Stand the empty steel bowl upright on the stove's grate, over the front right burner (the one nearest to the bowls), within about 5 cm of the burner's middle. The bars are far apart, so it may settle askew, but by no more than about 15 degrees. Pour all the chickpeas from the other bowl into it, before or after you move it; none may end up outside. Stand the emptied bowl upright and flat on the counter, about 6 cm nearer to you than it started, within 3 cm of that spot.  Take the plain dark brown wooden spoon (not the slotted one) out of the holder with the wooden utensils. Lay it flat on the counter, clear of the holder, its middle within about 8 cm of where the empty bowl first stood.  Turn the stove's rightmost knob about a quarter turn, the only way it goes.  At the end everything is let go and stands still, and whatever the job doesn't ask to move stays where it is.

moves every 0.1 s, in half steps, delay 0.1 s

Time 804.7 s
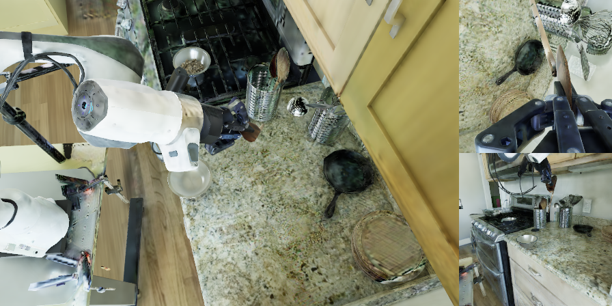C564 R512642333566569529551430551006e356578304

R439536433517520517493
R435542425519524518493
R442534441516518516493
R441536443517518514493
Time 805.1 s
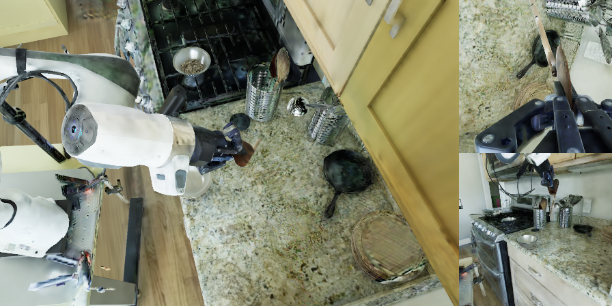C564 R508647322565572526560431541006e353578303

R439538441518520515493
R437544432521522518493
R444536445518518515493
R445536444518518515493
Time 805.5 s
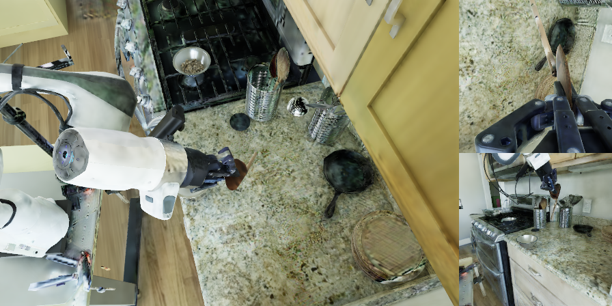C564 R504653311563574523568433530006e351578302

R445538444518520515493
R442544436521524518493
R447536451518518515493
R447536448518518515493
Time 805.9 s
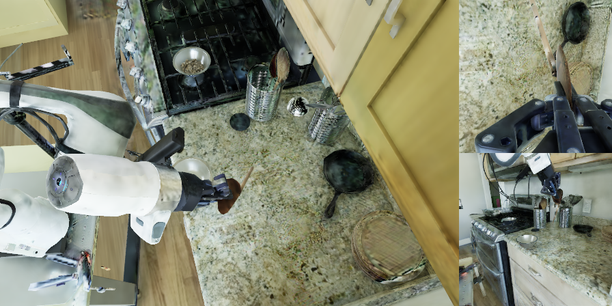C564 R500658301561576521574436518006e350578301

R448538446518520515493
R445544438520524517493
R452538455518520513493
R452540452520520514493
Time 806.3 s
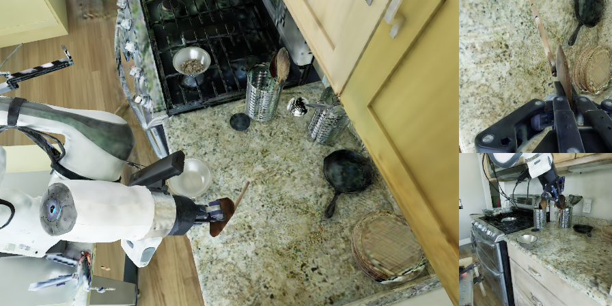C564 R496663291559579518579440507006e350578301

R453544450521520515493
R452550439521524518493
R460540451518520515493
R463548454517518514493
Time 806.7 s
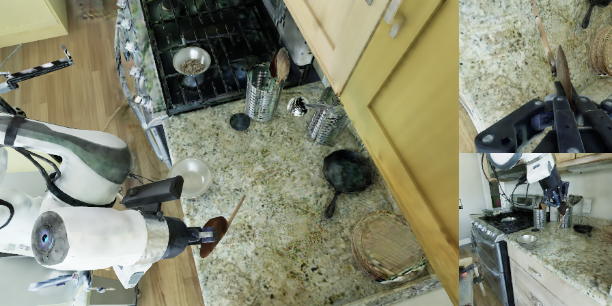C564 R492669281556581517583444494006e350578301

R464556456520520514493
R467554465518516513493
R471560473517514511493
R474564484514510509493
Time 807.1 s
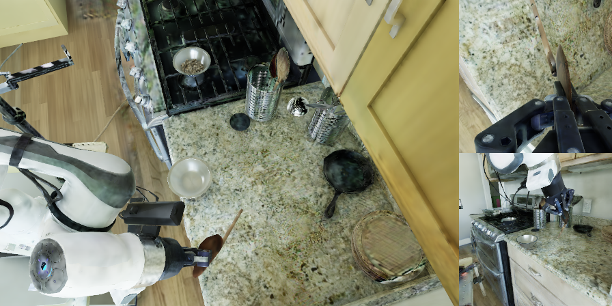C564 R489676273553583516585449484006e353578300

R480570496510506506493
R483574501507502504493
R491574482
R498572465
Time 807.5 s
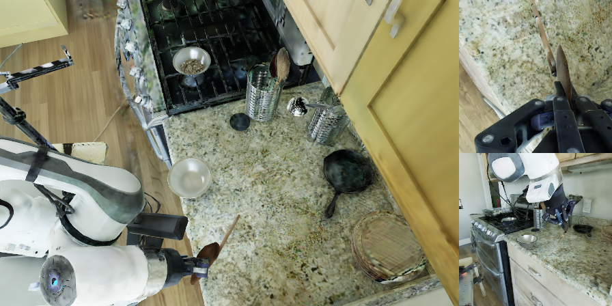C564 R487685270551584518586453478006e359578299

R505572447
R515570439
R525570440
R529576443
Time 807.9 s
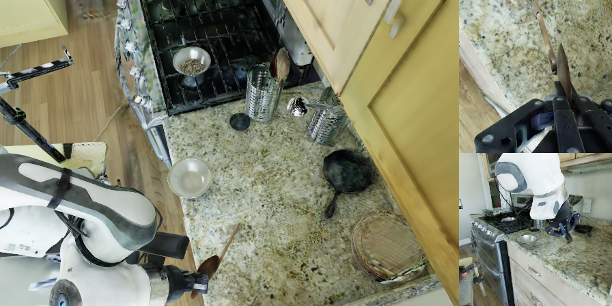C564 R487694263551584518585453478006e368579298

R531584450
R533588455
R536592460
R536594463504496501493
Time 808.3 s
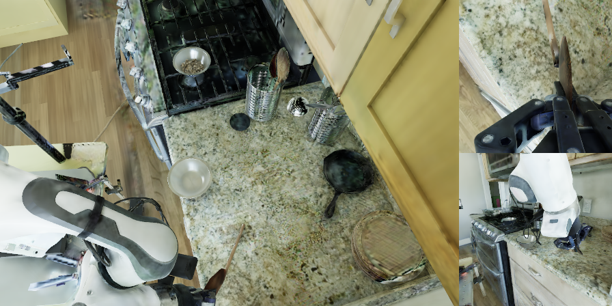C564 R491704254551584516585453477007e381582297

R526572475504496501493
R525570479
R524562484504496498493
R523558488505496497493
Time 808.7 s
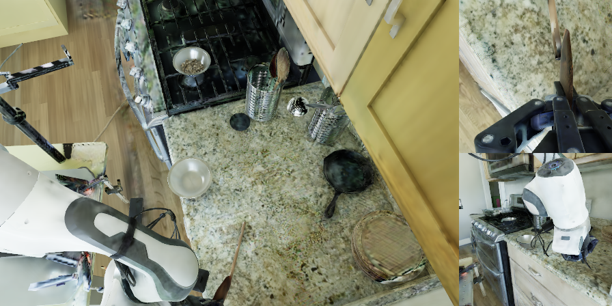C564 R496714249550585516586454477007e393588296

R516546493505496497493
R515540497505496497493
R513536500505496497493
R512532502505496497493
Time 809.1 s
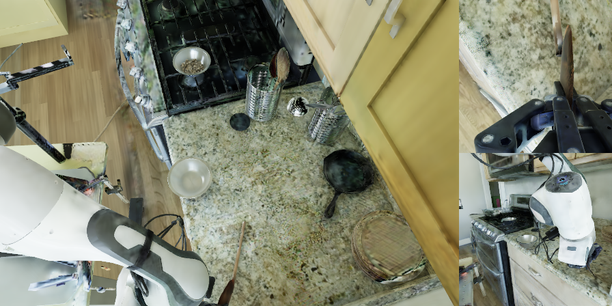C564 R498720247550585516586454478007e399591295

R510530503505496497493
R510526503504496495493
R510526503504496495493
R509524505504498495493
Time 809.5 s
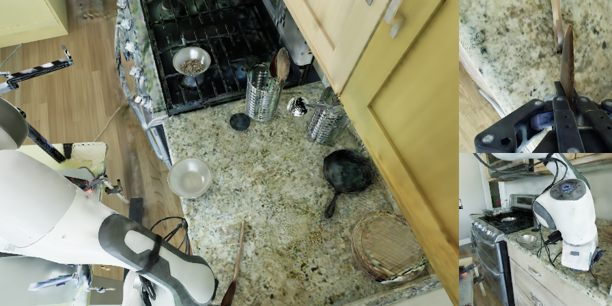C564 R500724246550585517586454478006e402594295

R507524504505498497493
R505518504505498497493
R503514505505498497493
R500510506507498495493
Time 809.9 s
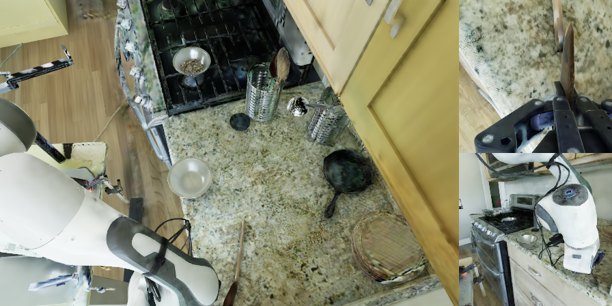C564 R501726246549585516586454478006e405595294

R499506507507498495493
R498504509505498494493
R498504509505498494493
R496502507505498497493
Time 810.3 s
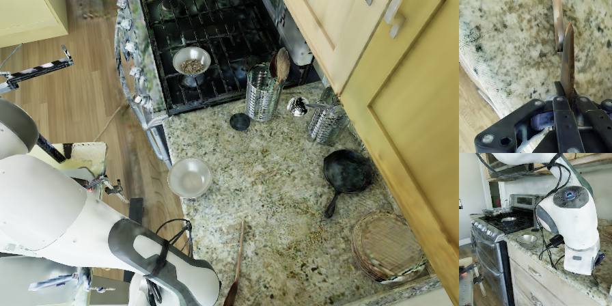C564 R501727246550585517586454478006e405596294

R498500506
R499496504
R499496504
R502494504
